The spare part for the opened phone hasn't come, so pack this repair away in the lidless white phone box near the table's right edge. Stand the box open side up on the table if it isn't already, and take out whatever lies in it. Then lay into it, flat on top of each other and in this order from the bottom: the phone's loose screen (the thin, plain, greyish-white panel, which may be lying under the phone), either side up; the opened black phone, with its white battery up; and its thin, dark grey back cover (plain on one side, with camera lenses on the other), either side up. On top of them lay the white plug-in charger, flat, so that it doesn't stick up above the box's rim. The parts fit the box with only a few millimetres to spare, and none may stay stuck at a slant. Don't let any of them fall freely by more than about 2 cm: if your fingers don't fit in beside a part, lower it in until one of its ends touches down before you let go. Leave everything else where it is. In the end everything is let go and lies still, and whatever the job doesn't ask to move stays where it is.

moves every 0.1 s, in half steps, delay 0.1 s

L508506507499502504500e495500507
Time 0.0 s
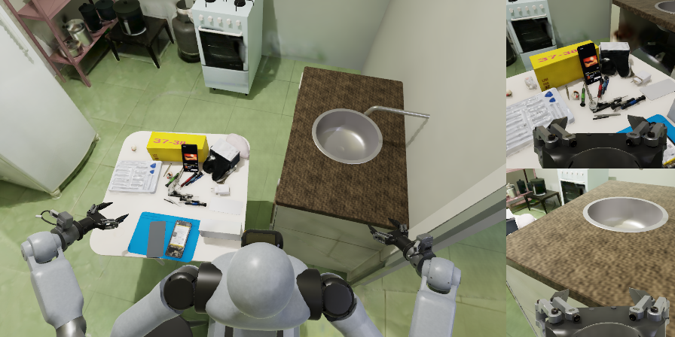C559 R629768351476556579596500529090e613740211 L374766363545558568584500445090e386741237

L527524529496512511500e485498524
L557544559494524523500e468494552
L585558581493536536500e457488576
L609566592493548547500e449478596
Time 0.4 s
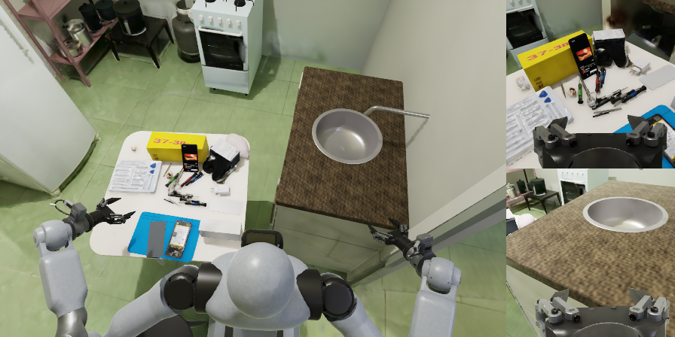C559 R629768351476556579596500529090e613740211 L380773372544566561576509436090e382739244

L622566596496558558500e448464617
L630560593501564566500e452448629
L631548583507572573500e463432635
L626538568511578579500e475414636
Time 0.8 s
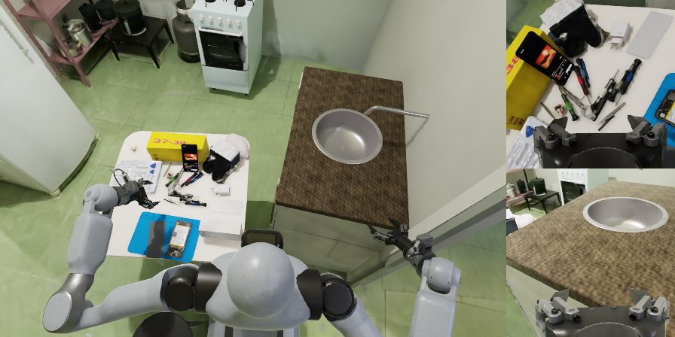C559 R629768351476556579596500529090e613740211 L403786392530584545534534412090e373730268

L616524556518582579500e490396631
L606516537518586577500e507384620
L594512518515584574500e522374608
L569504504516584576500e537360595
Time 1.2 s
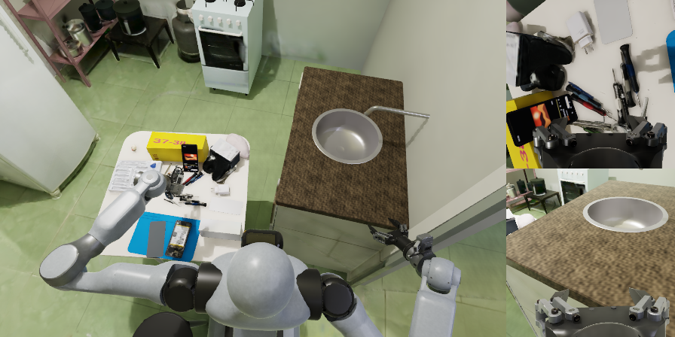C559 R629768351476556579596500529090e613740211 L424790404505588546458544420090e372710293

L555504484511578568500e548368573
L532508471504566557500e551384551
L517506466501556549500e551398536
L504504467500544540500e547418522
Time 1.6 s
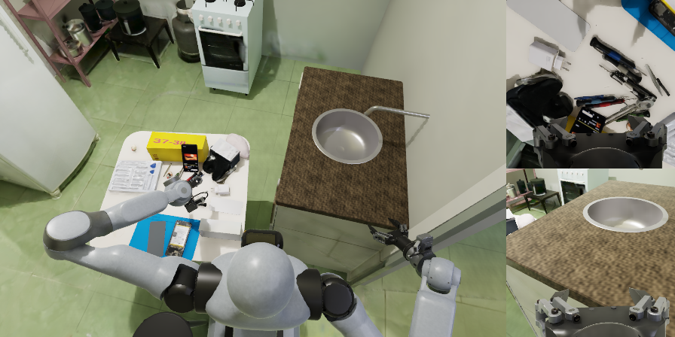C559 R629768351476556579596500529090e613740211 L434790403491583556410517461090e380685308

L500506470498532527500e538440512
L497504480498518516500e523464506
L498502489498506506500e510486502
L501502496
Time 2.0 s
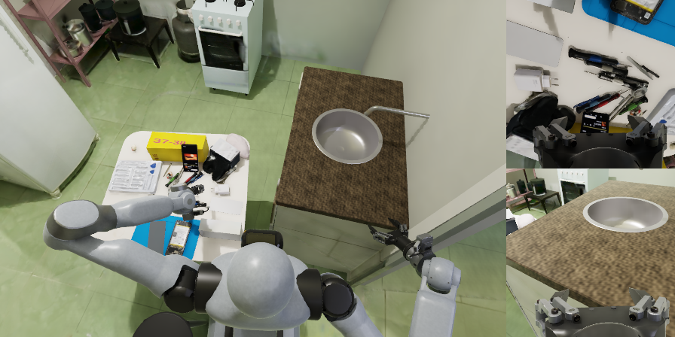C559 R629768351476556579596500529090e613740211 L434790398488581558402500479090e387673310

hold
hold
hold
L507502488501514503460
L513504475502526505460
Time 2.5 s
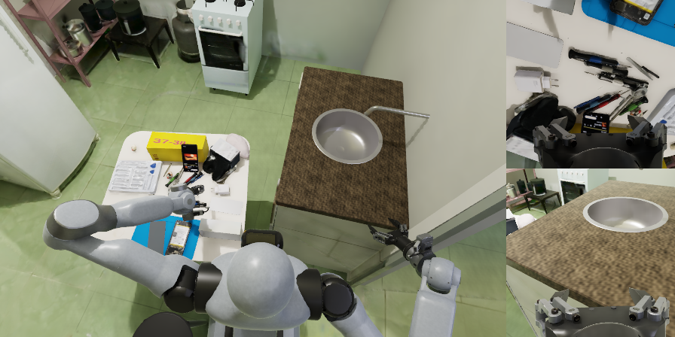C559 R629768351476556579596500529090e613740211 L434790398489581558402499482085e387673309

L522508457502538507460
L528510448503550510477
L527510444503552510489
L525510443501552509500
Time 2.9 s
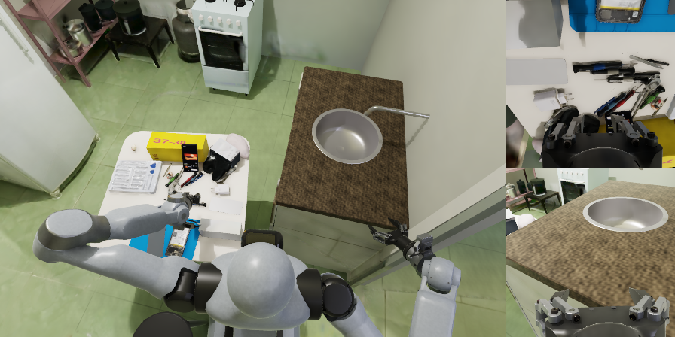C559 R629768351476556579596500529090e613740211 L440791391503578562401493514040e386670302

L523510444502552511500
L520510446502550511500
L525510445503550510500
L523508449505552510500
